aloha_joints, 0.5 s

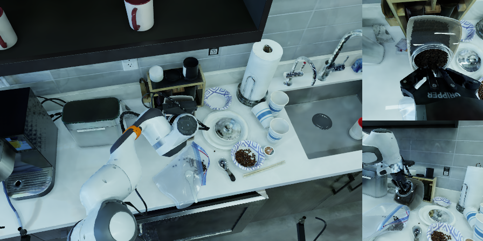R joints -84 -49 94 -127 86 137 122, 614 162 137, 48 16 -86, 30 -95 -1, 16. Camera -53 21 1251, 53 11 -84, 21 -98 0
[-1.466, -0.857, 1.639, -2.219, 1.503, 2.394, 2.129, 0.18]

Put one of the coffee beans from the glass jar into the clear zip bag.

[-1.495, -0.871, 1.689, -2.207, 1.533, 2.420, 2.120, 0.17]
